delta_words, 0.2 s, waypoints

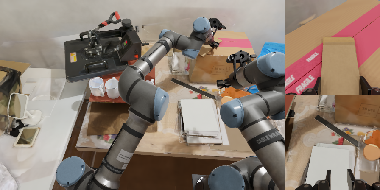R 365 619 552, -5 87 50, 99 -1 10, 29. L 416 689 958, 46 73 51, 71 5 -70, 64. Camera 968, 0 78 63, 100 0 0

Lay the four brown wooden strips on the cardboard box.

R right 0 open 1 L left 3 up 11 near 3 open 16
